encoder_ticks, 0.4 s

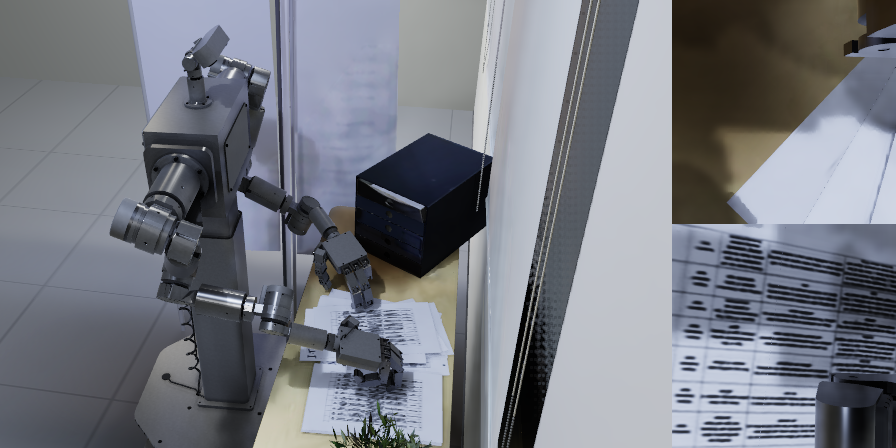R joints -112 127 -98 105 -2 -15 142, 433 -262 38, -12 22 -97, -88 42 20, 91, tips -59 -42 149, -89 -149 147, -60 -160 143, -6 -90 63. L joints -73 -100 -87 81 -84 -48 -59, 350 60 27, -15 2 -99, 87 -48 -14, 95, tips -60 62 142, -80 166 130, -60 197 128, -11 105 32. Camera 491 -1561 1374, -8 82 -56, 99 10 0
770,3498,934,3240,2030,1881,3664,91,-59,-42,149,-89,-149,147,-60,-160,143,-6,-90,63,1213,907,1063,2966,1089,1503,1379,95,-60,62,142,-80,166,130,-60,197,128,-11,105,32

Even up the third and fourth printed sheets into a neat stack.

776,3511,940,3230,2022,1888,3660,96,-59,-43,149,-89,-149,147,-59,-160,143,-6,-90,64,1213,907,1063,2966,1089,1503,1379,97,-60,63,141,-80,166,130,-60,196,128,-11,105,32
